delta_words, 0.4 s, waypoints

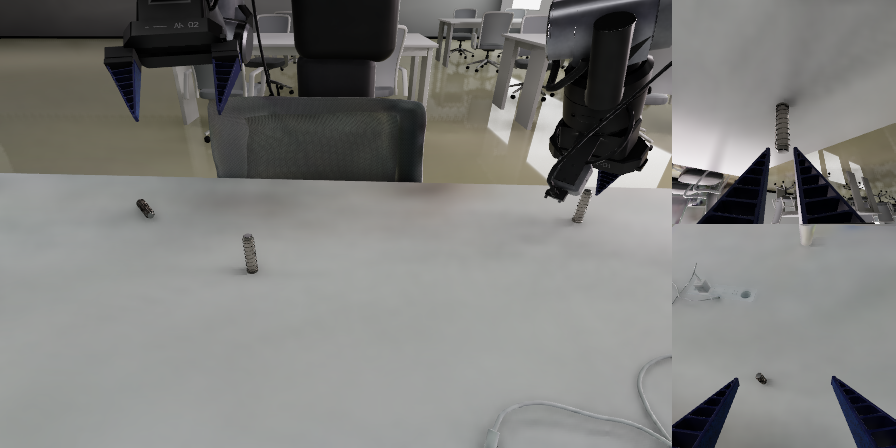R -191 113 464, 17 61 -78, -98 4 -18, 95. L 411 265 562, 34 89 30, -66 0 75, 25. Camera 330, 0 51 86, 100 0 0

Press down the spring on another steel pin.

R right 42 down 90 near 6 tipaway 5 ccw 13 tipleft 3 close 65 L left 8 up 34 near 5 tipnear 2 tipleft 3 open 1
